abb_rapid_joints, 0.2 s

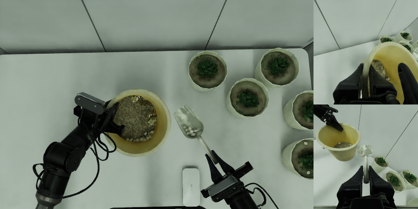R joints 25 57 -43 1 12 -16, 308 -179 305, 85 37 -38, 47 -85 23, 11. L joints -21 102 -100 -14 44 8, 468 78 293, 59 -45 -67, -47 -87 17, 11. Camera 327 -33 1146, 16 -1 -99, -8 -100 0
T_ROB_R: MoveAbsJ [24.7,57.4,-42.5,0.8,12.2,-15.6], vmax, fine, tool0;
T_ROB_R: g_MoveTo 11.1;
T_ROB_L: MoveAbsJ [-21.2,101.6,-99.8,-14.4,43.6,7.9], vmax, fine, tool0;
T_ROB_L: g_MoveTo 11.3;

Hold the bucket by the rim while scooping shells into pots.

T_ROB_R: MoveAbsJ [18.5,59.2,-39.5,2.6,0.2,-16.7], vmax, fine, tool0;
T_ROB_R: g_MoveTo 0.0;
T_ROB_L: MoveAbsJ [-17.9,102.6,-99.0,-26.1,46.4,8.6], vmax, fine, tool0;
T_ROB_L: g_MoveTo 0.0;
